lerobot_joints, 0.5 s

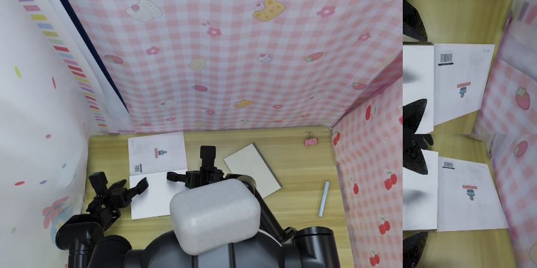R joints 2 -7 30 -111 -71 52 -44, 330 107 46, 37 54 -76, 11 -84 -54, 92. L joints 38 22 21 -128 53 50 -3, 316 270 42, 65 -33 -69, -3 -91 41, 92. Camera 51 11 1298, 33 0 -94, -4 -100 -1
{"right_j1.pos": 1.8, "right_j2.pos": -7.1, "right_j3.pos": 30.3, "right_j4.pos": -111.1, "right_j5.pos": -71.4, "right_j6.pos": 51.6, "right_j7.pos": -43.7, "right_grip.pos": 100, "left_j1.pos": 37.8, "left_j2.pos": 22.2, "left_j3.pos": 20.7, "left_j4.pos": -128.0, "left_j5.pos": 52.6, "left_j6.pos": 50.4, "left_j7.pos": -3.0, "left_grip.pos": 100}

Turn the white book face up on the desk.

{"right_j1.pos": -1.8, "right_j2.pos": -12.0, "right_j3.pos": 36.3, "right_j4.pos": -108.0, "right_j5.pos": -74.6, "right_j6.pos": 44.4, "right_j7.pos": -43.1, "right_grip.pos": 100, "left_j1.pos": 37.3, "left_j2.pos": 22.4, "left_j3.pos": 18.3, "left_j4.pos": -125.1, "left_j5.pos": 50.1, "left_j6.pos": 47.7, "left_j7.pos": -4.5, "left_grip.pos": 100}
